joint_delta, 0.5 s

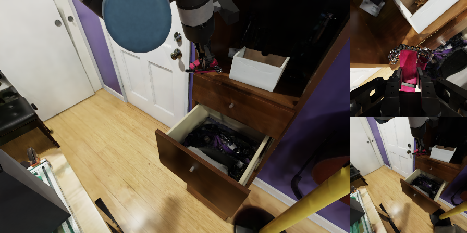R joints -220 -66 113 -155 -71 0, 604 -228 86, 44 6 -90, -53 -79 -31, 24. Camera 179 -479 334, 53 47 -71, 64 -77 -3

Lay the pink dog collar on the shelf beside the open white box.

R550589371528484549476
